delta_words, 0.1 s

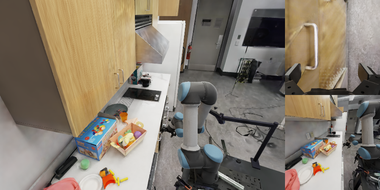R 231 1014 1020, -26 94 22, 92 31 -23, 85. Camera 1168, 0 49 87, 100 0 0

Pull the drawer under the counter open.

R left 4 down 16 away 2 tipleft 1
